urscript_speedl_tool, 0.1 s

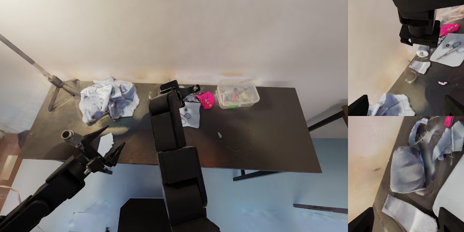R -8 586 381, 8 76 64, 33 59 -74, 60. L -193 477 155, 59 15 79, 57 62 -54, 71. Camera 659, -1 90 43, 100 2 0

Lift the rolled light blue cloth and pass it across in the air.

speedl(in_tool([0.002, -0.003, -0.008, 0.00, 0.00, 0.00]), a=5) # right
rq_move(97) # right
speedl(in_tool([0.023, 0.012, 0.061, -0.05, 0.09, 0.11]), a=5) # left
rq_move(76) # left
